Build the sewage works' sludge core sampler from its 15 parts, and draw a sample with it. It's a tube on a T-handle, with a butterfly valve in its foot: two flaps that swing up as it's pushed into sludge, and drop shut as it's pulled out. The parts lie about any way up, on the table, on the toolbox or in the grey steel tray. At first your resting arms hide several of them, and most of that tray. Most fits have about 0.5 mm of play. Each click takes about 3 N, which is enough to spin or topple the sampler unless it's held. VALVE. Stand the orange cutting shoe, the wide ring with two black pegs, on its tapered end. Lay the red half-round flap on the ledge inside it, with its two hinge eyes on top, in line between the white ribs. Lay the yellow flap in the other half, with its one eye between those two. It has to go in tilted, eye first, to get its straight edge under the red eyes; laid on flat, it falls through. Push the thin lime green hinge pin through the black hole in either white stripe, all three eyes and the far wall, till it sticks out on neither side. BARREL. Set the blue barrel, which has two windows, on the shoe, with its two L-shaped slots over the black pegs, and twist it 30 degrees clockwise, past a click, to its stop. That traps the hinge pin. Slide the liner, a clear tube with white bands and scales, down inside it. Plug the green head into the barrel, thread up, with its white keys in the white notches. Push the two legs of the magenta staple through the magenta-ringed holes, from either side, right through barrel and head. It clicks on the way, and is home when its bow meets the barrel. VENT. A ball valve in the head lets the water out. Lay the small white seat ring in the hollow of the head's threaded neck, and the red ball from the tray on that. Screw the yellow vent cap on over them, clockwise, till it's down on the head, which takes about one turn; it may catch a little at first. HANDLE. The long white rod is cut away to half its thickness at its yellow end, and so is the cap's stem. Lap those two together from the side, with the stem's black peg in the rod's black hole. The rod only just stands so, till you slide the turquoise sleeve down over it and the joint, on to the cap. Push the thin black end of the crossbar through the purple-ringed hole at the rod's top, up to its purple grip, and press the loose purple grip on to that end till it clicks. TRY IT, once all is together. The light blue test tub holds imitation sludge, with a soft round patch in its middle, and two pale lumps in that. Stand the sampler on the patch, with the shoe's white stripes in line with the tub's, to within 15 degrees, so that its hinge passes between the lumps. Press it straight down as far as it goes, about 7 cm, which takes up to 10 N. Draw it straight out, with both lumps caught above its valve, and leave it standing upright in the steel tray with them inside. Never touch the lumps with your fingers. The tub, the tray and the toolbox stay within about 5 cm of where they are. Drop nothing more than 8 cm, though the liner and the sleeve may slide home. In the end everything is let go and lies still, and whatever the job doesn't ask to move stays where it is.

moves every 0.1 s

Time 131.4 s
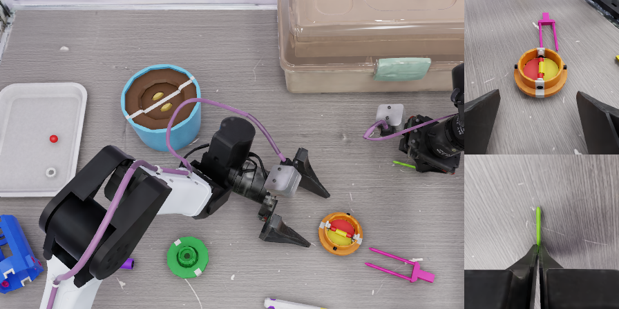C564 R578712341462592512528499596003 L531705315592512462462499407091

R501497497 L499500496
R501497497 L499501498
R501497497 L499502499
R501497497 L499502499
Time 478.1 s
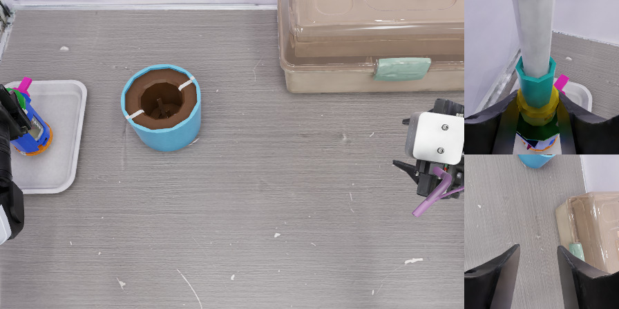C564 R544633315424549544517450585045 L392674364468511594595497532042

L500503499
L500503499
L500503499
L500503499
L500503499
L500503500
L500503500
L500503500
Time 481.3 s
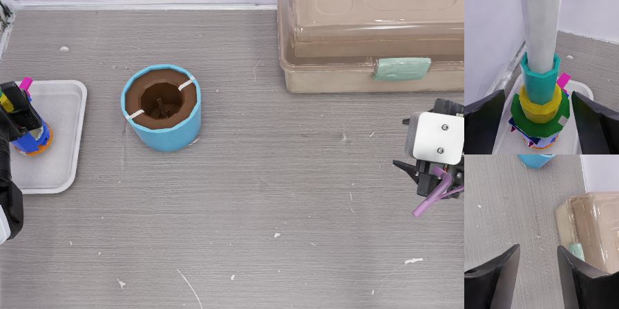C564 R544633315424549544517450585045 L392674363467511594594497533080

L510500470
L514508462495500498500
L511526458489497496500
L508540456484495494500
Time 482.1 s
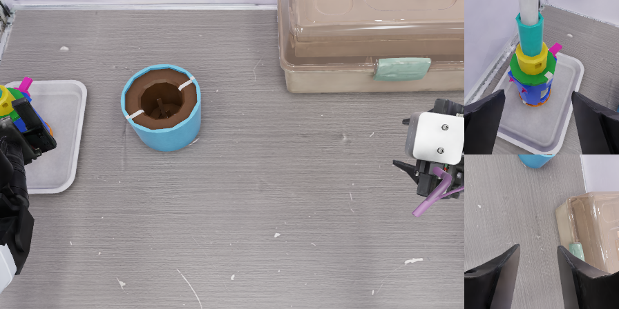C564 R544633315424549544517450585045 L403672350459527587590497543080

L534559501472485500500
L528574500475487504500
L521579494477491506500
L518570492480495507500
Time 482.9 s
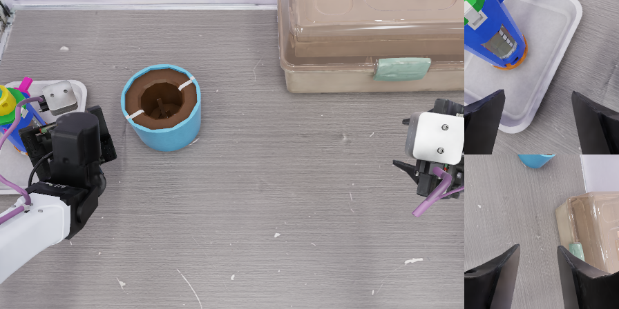C564 R544633315424549544517450585045 L417697351451548573587515548080

L498507496498498502500
L498507496498498502500
L499508496
L500508496
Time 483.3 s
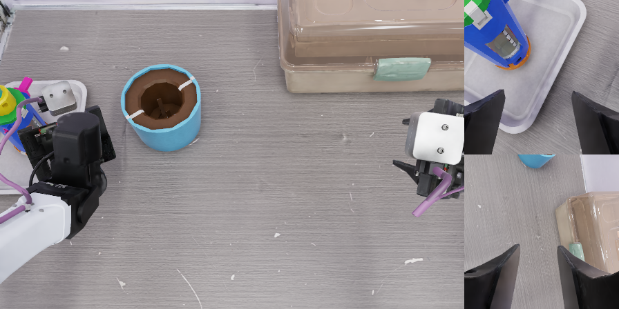C564 R544633315424549544517450585045 L416697350449547572585516549080

L500507497
L500505497
L500504497
L500504497
L500504497
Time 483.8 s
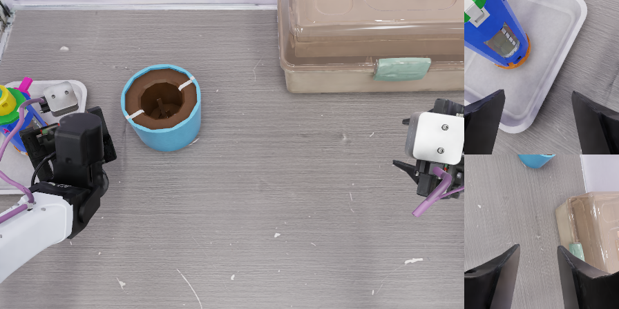C564 R544633315424549544517450585045 L416698350449547572585517549080

L500504497
L500503498
L500502499
hold
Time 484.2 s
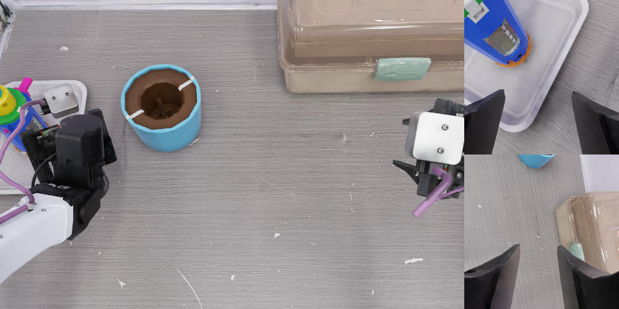C564 R544633315424549544517450585045 L416698350449548571585518549080

hold
hold
hold
hold
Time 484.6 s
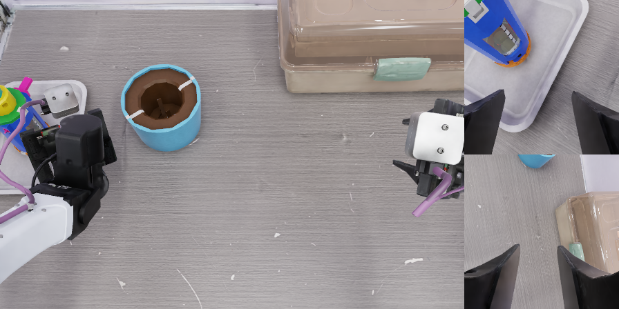C564 R544633315424549544517450585045 L416699350449548571585518549080

hold
hold
hold
hold
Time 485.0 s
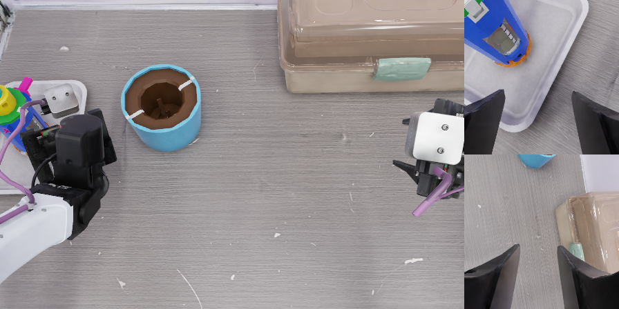C564 R544633315424549544517450585045 L416699350449548571585518549080

hold
hold
hold
hold
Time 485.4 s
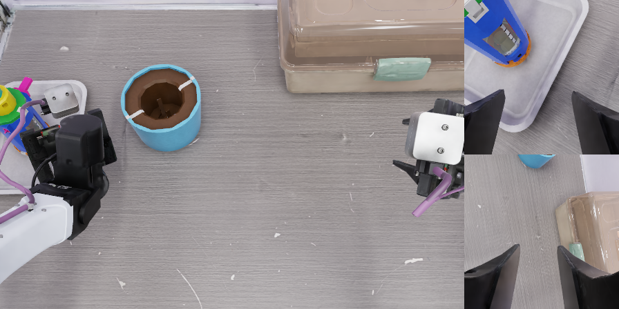C564 R544633315424549544517450585045 L416699350449548571585518549080

done
